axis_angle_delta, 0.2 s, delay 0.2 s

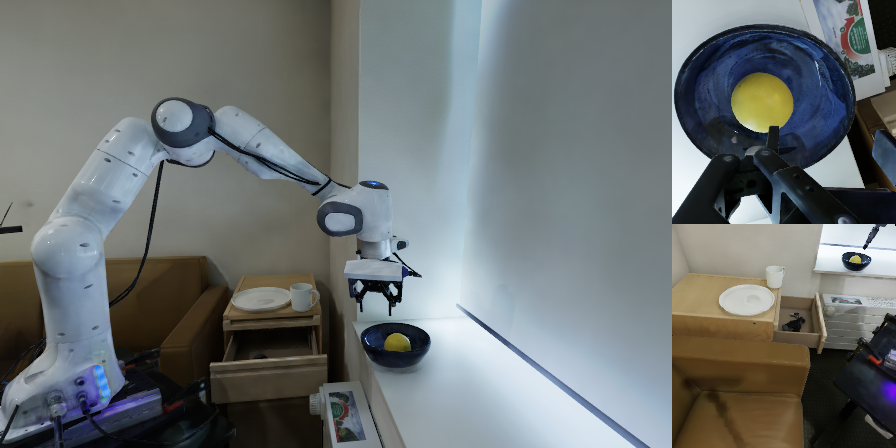R 537 -416 385, 19 8 -98, -35 94 1, 72. Camera -199 -850 737, 78 61 -14, 61 -79 0

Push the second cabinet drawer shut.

position: -4.5 6.6 -1.7; rotation: -0.29 -0.38 0.88 0.7; gripper: 7.0
